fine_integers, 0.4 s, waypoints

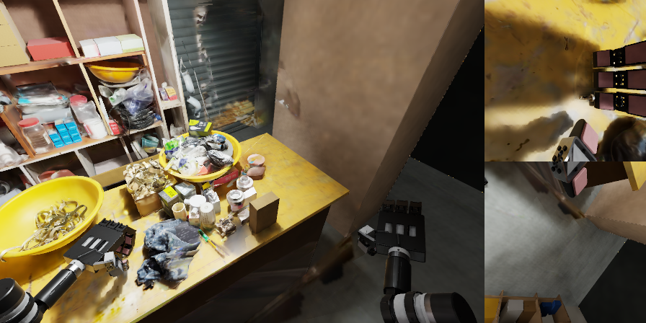R 517 -474 144, 76 18 -62, 19 -98 -6, 117, tips -37 85 167, 69 210 227, 67 239 202, 64 257 170. L 562 413 19, 22 -83 -51, -83 -43 34, 44, tips -20 -100 155, -24 -142 157, -30 -163 133, -34 -183 108. Base. Camera 112 -4 816, 78 -2 -62, -3 -100 0
51656,-47371,14439,-27021,-2133,-12954,11700,-3662,8465,16740,6881,21041,22693,6677,23862,20246,6425,25735,16992,56237,41257,1914,20052,-9691,8216,4430,-2045,-9966,15464,-2424,-14154,15676,-2990,-16271,13277,-3440,-18255,10759,0,0,0

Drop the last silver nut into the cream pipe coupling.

51645,-47372,14428,-27013,-2125,-12956,11700,-3735,8467,16672,6881,21041,22693,6663,23860,20245,6360,25719,16986,54384,41696,1880,20581,-8928,8603,4336,-2079,-9968,15433,-2466,-14132,15662,-2958,-16286,13284,-3453,-18235,10746,-1,-1,2
